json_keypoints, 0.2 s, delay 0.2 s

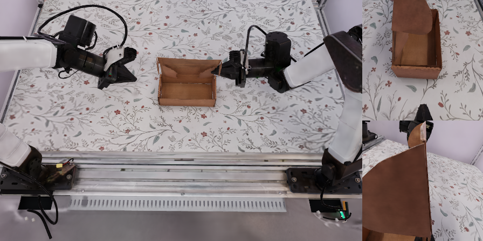R 317 -97 102, 4 98 -17, 95 1 30, 6. L 276 150 108, 3 -81 -58, -100 -3 0, 0. Camera -179 13 750, 45 -1 -90, 1 -100 2
{"right": {"points": [311.9, -215.3, 122.2, 304.5, -97.3, 97.9, 329.0, -97.0, 105.7]}, "left": {"points": [272.3, 247.8, 178.1, 265.5, 149.8, 108.5, 285.5, 150.5, 108.4]}}

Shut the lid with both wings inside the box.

{"right": {"points": [294.5, -216.5, 109.4, 295.7, -98.4, 85.1, 314.6, -98.1, 98.7]}, "left": {"points": [272.3, 247.8, 177.9, 265.5, 149.8, 108.3, 285.5, 150.5, 108.3]}}
